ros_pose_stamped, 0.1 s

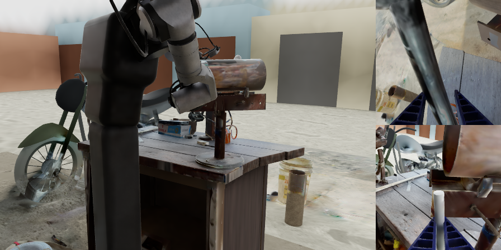R 168 -156 281, 46 89 -9, 89 -44 14, 11. L 542 35 339, 67 -54 -50, -74 -50 -44, 37. Camera -521 -1144 417, 57 80 -19, 81 -58 0
right_pose: {position: {x: 0.1678, y: -0.1558, z: 0.2809}, orientation: {x: -0.601, y: -0.429, z: -0.600, w: 0.309}}
right_gripper: {position: 0.0109}
left_pose: {position: {x: 0.5415, y: 0.0354, z: 0.3393}, orientation: {x: 0.710, y: -0.497, z: 0.498, w: 0.036}}
left_gripper: {position: 0.0370}

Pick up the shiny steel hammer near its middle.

right_pose: {position: {x: 0.1582, y: -0.1358, z: 0.2366}, orientation: {x: -0.610, y: -0.457, z: -0.584, w: 0.278}}
right_gripper: {position: 0.0000}
left_pose: {position: {x: 0.5192, y: 0.0538, z: 0.2917}, orientation: {x: 0.756, y: -0.489, z: 0.433, w: 0.035}}
left_gripper: {position: 0.0000}
